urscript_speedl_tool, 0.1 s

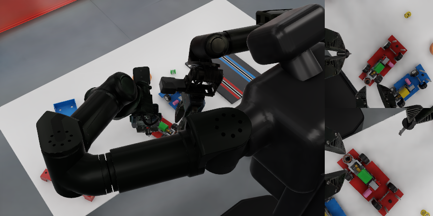R 45 1098 799, -32 95 -5, -14 1 99, 33. L -56 1017 717, 2 96 29, 100 -4 6, 7. Camera 1170, -1 78 62, 100 1 0

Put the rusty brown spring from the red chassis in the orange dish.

speedl(in_tool([0.006, -0.019, -0.014, -0.17, -0.10, 0.25]), a=5) # right
rq_move(166) # right
speedl(in_tool([-0.008, -0.024, -0.017, -0.01, 0.10, 0.30]), a=5) # left
rq_move(255) # left
